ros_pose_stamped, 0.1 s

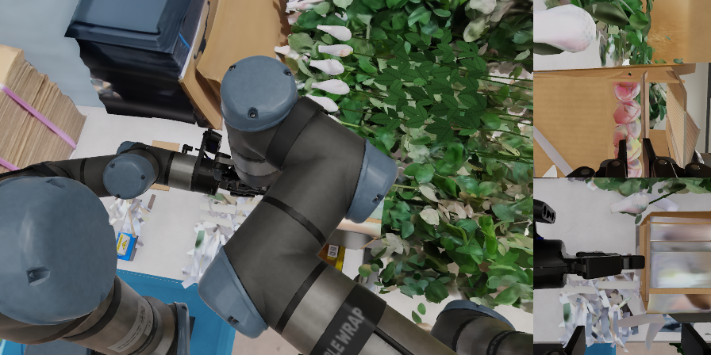R 323 27 267, 0 0 -100, 1 -100 0, 82. L 367 13 113, 0 -98 -18, 0 -18 98, 17. Camera 127 -17 899, 32 6 -95, 17 -98 0
right_pose: {position: {x: 0.3229, y: 0.0271, z: 0.2669}, orientation: {x: -1.000, y: -0.004, z: 0.001, w: 0.000}}
right_gripper: {position: 0.0819}
left_pose: {position: {x: 0.3672, y: 0.0134, z: 0.1129}, orientation: {x: 0.768, y: 0.001, z: 0.001, w: 0.641}}
left_gripper: {position: 0.0171}

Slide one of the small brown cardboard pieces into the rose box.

right_pose: {position: {x: 0.3228, y: 0.0270, z: 0.2669}, orientation: {x: -1.000, y: -0.004, z: 0.001, w: 0.001}}
right_gripper: {position: 0.0823}
left_pose: {position: {x: 0.3665, y: 0.0118, z: 0.1128}, orientation: {x: 0.768, y: 0.001, z: 0.001, w: 0.640}}
left_gripper: {position: 0.0169}
